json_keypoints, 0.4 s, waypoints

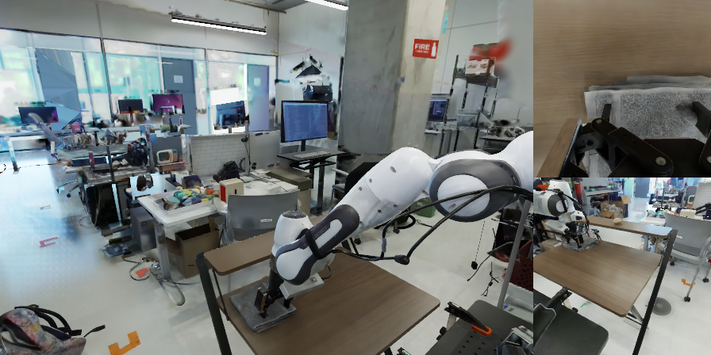R 700 253 12, 9 12 -99, 0 99 12, 88. Camera 96 694 676, 79 -54 -28, -56 -83 0
{"arm": {"points": [689.4, 239.2, 131.0, 700.3, 199.6, 5.9, 700.0, 307.3, 18.7]}}

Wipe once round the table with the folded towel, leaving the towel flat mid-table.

{"arm": {"points": [609.7, 244.1, 114.1, 619.5, 202.9, -10.6, 618.9, 310.6, 0.8]}}
